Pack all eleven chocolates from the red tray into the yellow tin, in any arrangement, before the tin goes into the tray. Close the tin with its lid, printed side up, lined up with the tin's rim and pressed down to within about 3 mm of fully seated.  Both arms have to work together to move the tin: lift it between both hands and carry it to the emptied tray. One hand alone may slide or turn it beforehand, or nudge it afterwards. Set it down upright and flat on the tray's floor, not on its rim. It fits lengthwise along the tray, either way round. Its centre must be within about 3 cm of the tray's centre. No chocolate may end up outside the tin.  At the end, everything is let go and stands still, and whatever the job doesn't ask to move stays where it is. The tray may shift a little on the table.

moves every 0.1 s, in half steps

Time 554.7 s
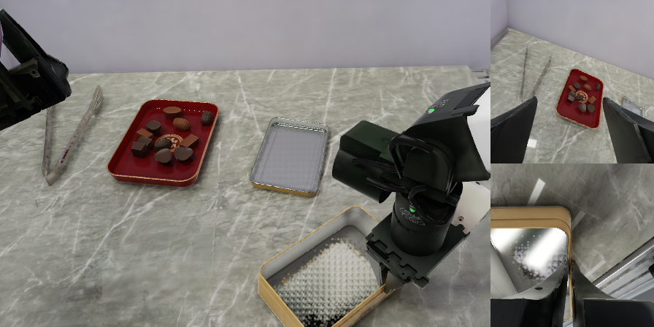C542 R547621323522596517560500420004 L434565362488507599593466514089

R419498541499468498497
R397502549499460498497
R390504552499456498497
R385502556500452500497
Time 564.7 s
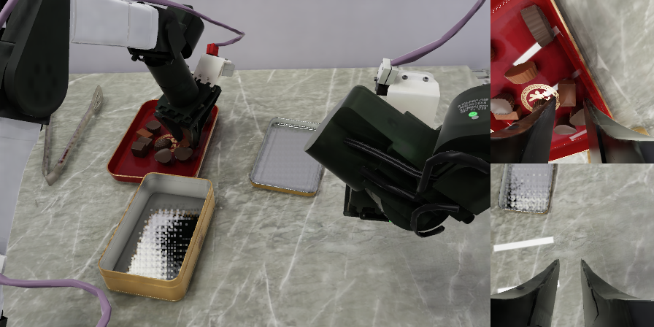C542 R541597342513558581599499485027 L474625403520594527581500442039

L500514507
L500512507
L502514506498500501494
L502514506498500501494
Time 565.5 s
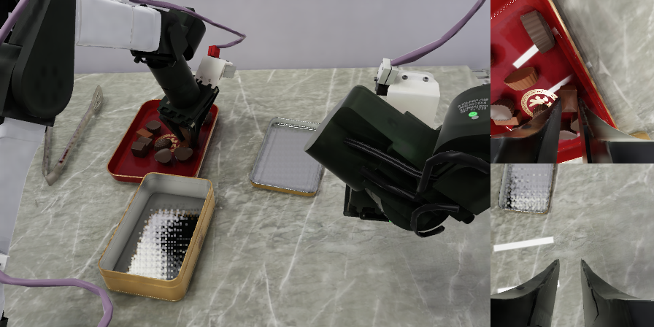C542 R541597342513558581599499485027 L474627404520594527581500442022

L499500498500500500489
L499502498500500500489
L499502498500500500494
L499502498500500500494
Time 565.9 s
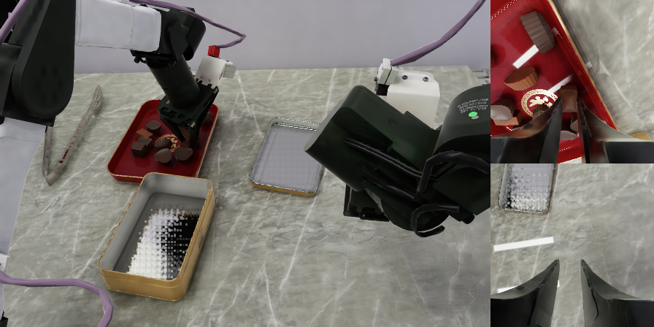C542 R541597342513558581599499485027 L474627404520594527581500442021

L499502498500500500494
L499502498500500500504
L498502497
L498502497
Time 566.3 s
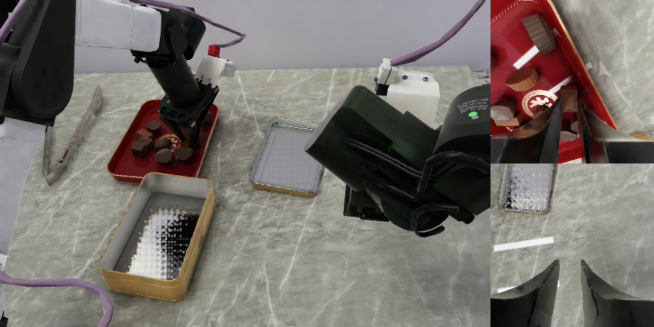C542 R541598342513558581599499485027 L474627405520594528581500442021

L496502495
L496502495
L496502495
L496502495
L496502495
L499452498506498498500
L500404503514496495500
L496358488513490493500
L494316475510484493500
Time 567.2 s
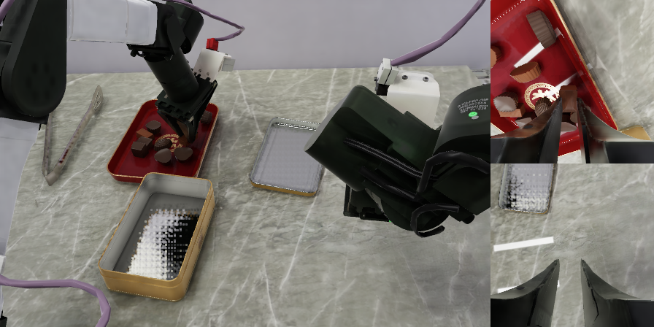C542 R541598342513558581599499485027 L474620403521593529581500442021

L485336425507474493500
L479378382503466493500
L470434342496464495500
L472470331494466495500
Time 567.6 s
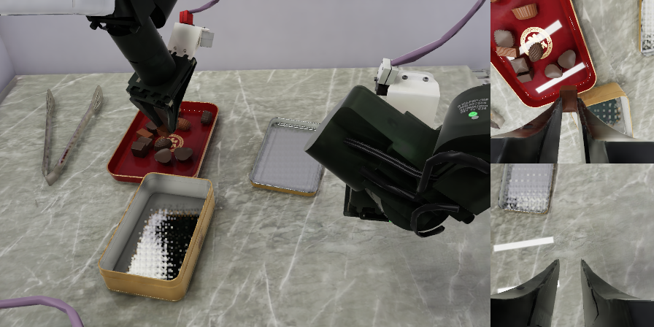C542 R541598342513558581599499485027 L468605384519593530588498452021

L482484345498468494500
L485488353503468493500
L483482357505466494500
L483482357505466494500
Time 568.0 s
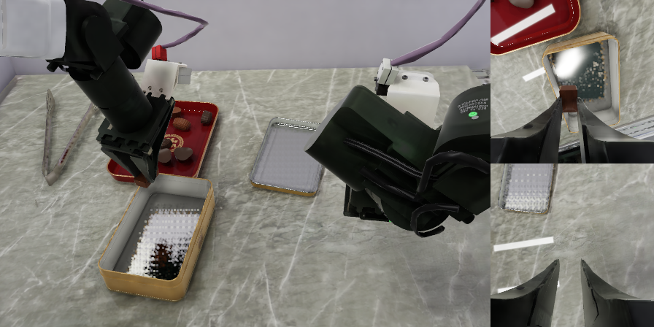C542 R541598342513558581599499485027 L464605357517594528593495462021

L482486355503464493500
L478492353501462494500
L481542388496468498500
L485588422492476503500
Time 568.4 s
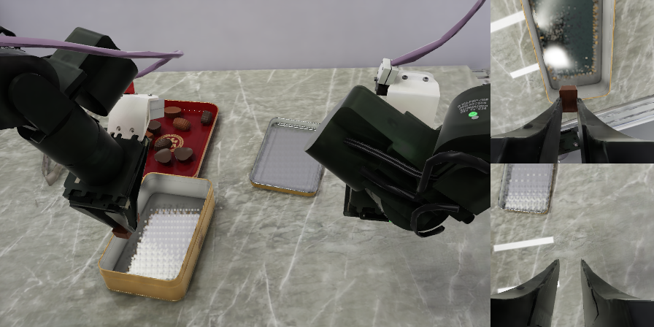C542 R541598342513558581599499485027 L462607335517593531596491473021

L491612470477482516500
L502608503469486525500
L512568526475490520500
L502558513480492520500
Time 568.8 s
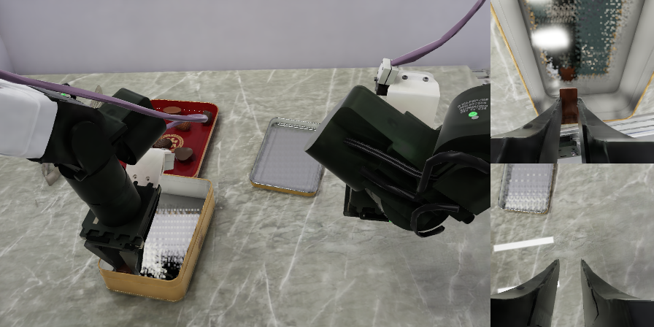C542 R541598342513558581599499485027 L460624331505599513597498478021

L504518512493494510500
L512490523507494500500
L511490522506494501514
L511490522506494501508
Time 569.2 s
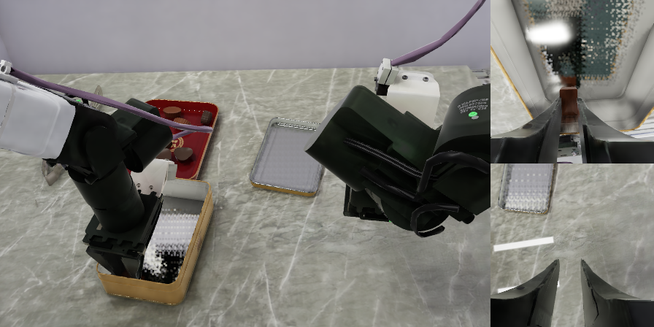C542 R541598342513558581599499485027 L460626331503599511598499478027

L510490520506494501506
L510488520506494501500
L507490517506496501500
L504494509
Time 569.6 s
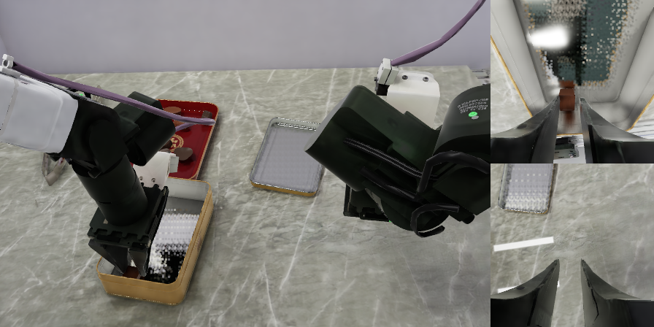C542 R541598342513558581599499485027 L461625334504599513598499480029

hold
L499472496513500493500
L499444496526502481500
L499398496548502468500
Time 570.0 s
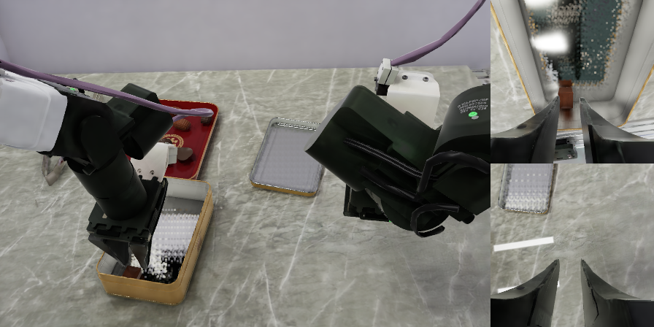C542 R541598342513558581599499485027 L462620335508597522598496480029

L495372489563502457500
L499396526546522474517
L506434567524544495517
L519488619504558516513
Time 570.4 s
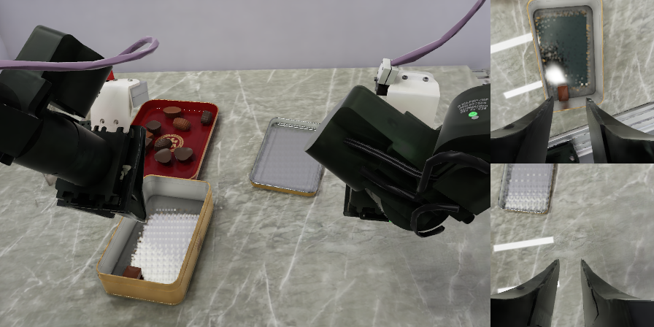C542 R541598342513558581599499485027 L463601341524586545595488471045

L526514652499566523500
L533510666507578517500
L539490677517584510500
L542494682520584508500
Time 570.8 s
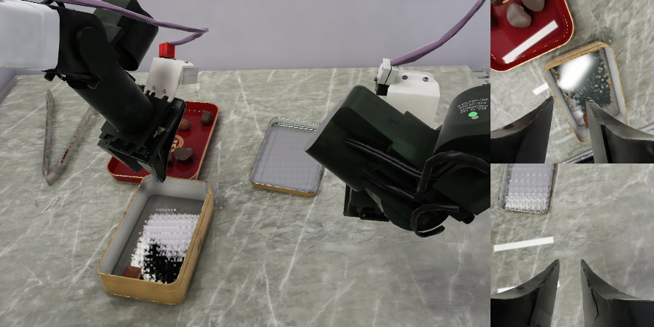C542 R541598342513558581599499485027 L467606366524591534584498446045

L539512674516580508500
L528540638509568509500
L520556609503560508500
L509554567499548506500
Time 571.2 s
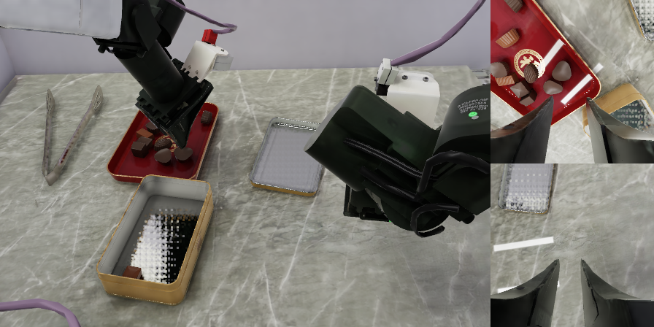C542 R541598342513558581599499485027 L472612390528591530566505425045

L506544543498540504500
L504520519498528501500
L501504509500520497500
L501494502501514494500
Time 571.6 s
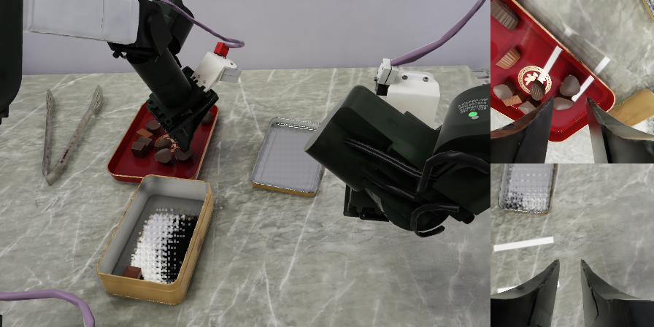C542 R541598342513558581599499485027 L472617394527593526557506418045

L501494502501510494500
L500494500500508493500
L500494500500508493500
L500494500498506494500
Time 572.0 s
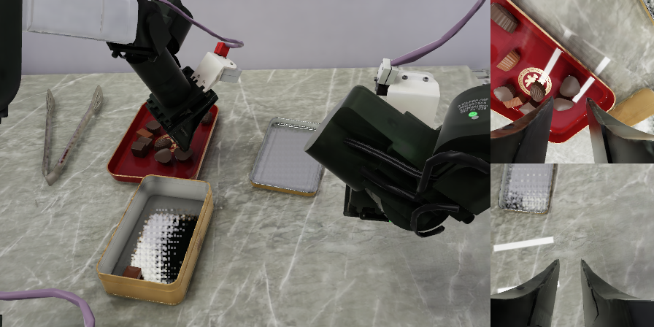C542 R541598342513558581599499485027 L472617394529592525555506417045

L500494500
L502494499
L503496500
hold
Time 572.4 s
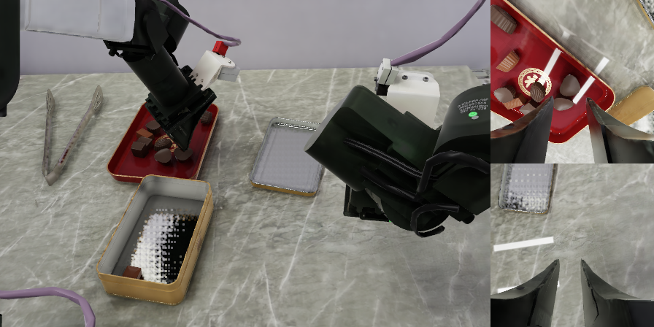C542 R541598342513558581599499485027 L472617394531592524554504416045

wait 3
L497514502498500501500
L495532504495500504500
L495546504491500504500
L495560504489500505500
L496560501489500505500
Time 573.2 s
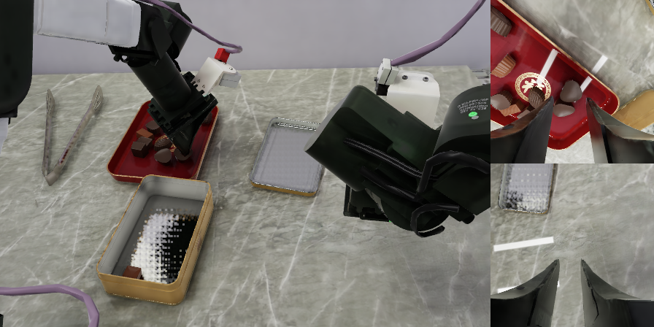C542 R541598342513558581599499485027 L472622394530593521554502416045

L496550498491500504500
L498532501495500504500
L498518504
L498510504
